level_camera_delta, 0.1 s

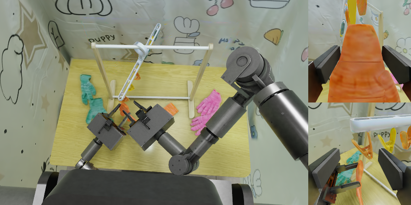R -88 812 286, -67 27 69, 72 -1 69, 47. L -132 921 313, 63 -33 70, 74 -1 -67, 52. Camera 1148, 0 93 36, 100 0 0

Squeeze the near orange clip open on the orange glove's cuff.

R497505499500500501500 L502499499500501500477
